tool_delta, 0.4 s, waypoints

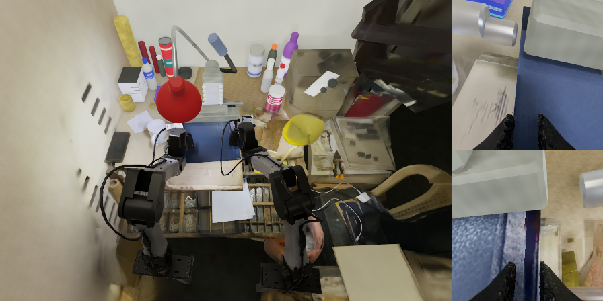R 64 841 642, -20 49 85, 97 23 10, 20. L -169 839 615, -2 48 88, 97 -20 13, 21. Camera 854, 2 84 54, 100 -2 0

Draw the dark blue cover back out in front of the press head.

R471490486500491500501 L470507485498488499499
